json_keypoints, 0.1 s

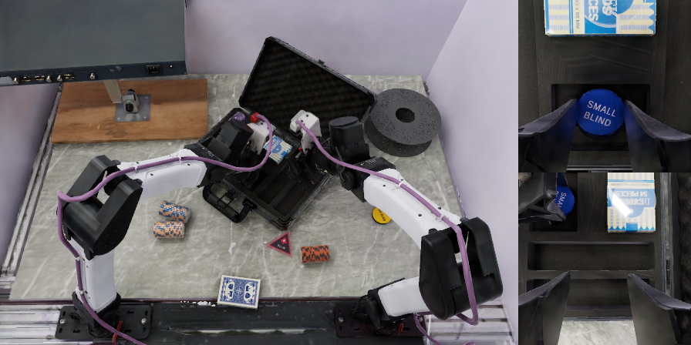R 334 -129 131, 53 61 -59, 77 -64 4, 56. L 363 -11 61, 53 -44 -73, -64 -77 0, 47. Camera -180 -10 958, 51 -3 -86, -1 -100 2
{"right": {"points": [269.5, -201.8, 201.1, 304.3, -104.4, 129.3, 362.9, -153.1, 132.1]}, "left": {"points": [299.8, 42.3, 148.1, 341.4, -36.5, 61.0, 384.5, 15.2, 60.8]}}

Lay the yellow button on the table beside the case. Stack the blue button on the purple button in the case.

{"right": {"points": [269.5, -201.8, 201.1, 304.4, -104.5, 129.3, 362.8, -153.0, 132.1]}, "left": {"points": [297.4, 44.5, 145.8, 340.8, -27.8, 56.1, 375.7, 14.1, 55.8]}}
